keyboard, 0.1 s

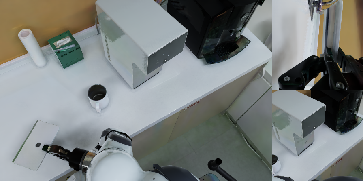R -334 897 232, -95 11 29, -11 -99 4, 11. Camera 1019, 0 88 47, 100 0 0

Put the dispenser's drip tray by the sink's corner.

> a8 f2 s3 q1 x11
